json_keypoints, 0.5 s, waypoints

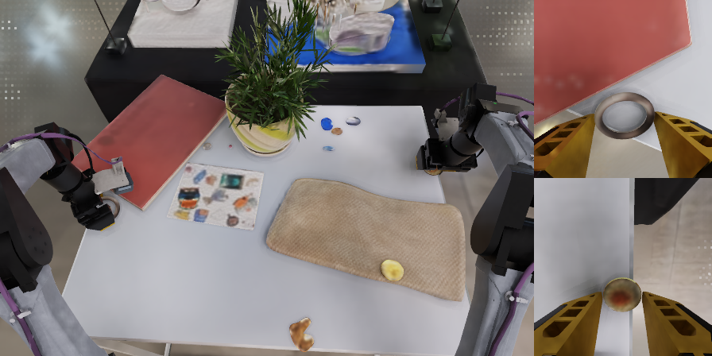R 522 -359 12, 22 4 -97, 0 -100 -5, 45. L 377 428 13, 3 -6 -100, -82 -57 1, 71. Camera 47 -6 728, 51 6 -86, 6 -100 -4
{"right": {"points": [495.6, -364.0, 128.6, 522.3, -326.4, 13.2, 522.3, -390.9, 10.3]}, "left": {"points": [373.5, 435.7, 132.6, 339.5, 402.4, 13.4, 414.7, 454.1, 12.3]}}

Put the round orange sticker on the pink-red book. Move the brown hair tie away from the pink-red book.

{"right": {"points": [489.6, -335.6, 166.5, 516.1, -302.7, 50.5, 515.5, -360.8, 48.5]}, "left": {"points": [357.9, 408.9, 174.4, 327.1, 377.9, 55.4, 394.6, 424.5, 54.0]}}
